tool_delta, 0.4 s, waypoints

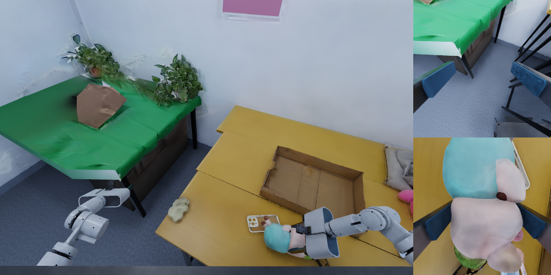R 351 815 248, -39 91 12, 33 2 95, 84. L -419 768 465, -2 66 75, 100 0 3, 94. Base. Camera 886, 0 69 73, 100 0 0

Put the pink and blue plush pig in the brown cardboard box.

R530543433486501533459 L500500500 B500500500
